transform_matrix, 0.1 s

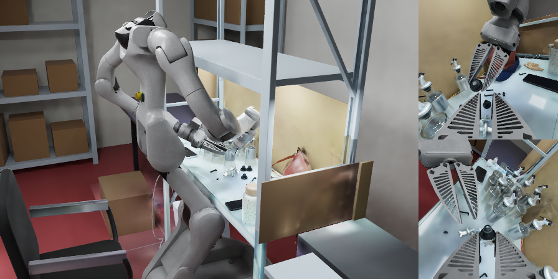R 426 112 148, 12 69 -71, 85 29 43, 33. L 366 137 145, 72 -58 -38, -68 -70 -21, 24. Camera -409 -1583 893, 35 87 -34, 93 -38 0
right matrix: -0.505 0.855 0.120 0.426 0.661 0.294 0.690 0.112 0.554 0.428 -0.714 0.148; gripper: 0.033
left matrix: 0.149 -0.679 0.719 0.366 -0.410 -0.704 -0.580 0.137 0.900 -0.209 -0.384 0.145; gripper: 0.024

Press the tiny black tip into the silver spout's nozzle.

right matrix: -0.373 0.919 0.129 0.428 0.700 0.188 0.689 0.098 0.609 0.347 -0.713 0.139; gripper: 0.000
left matrix: -0.005 -0.812 0.584 0.362 -0.600 -0.465 -0.651 0.138 0.800 -0.353 -0.485 0.135; gripper: 0.025
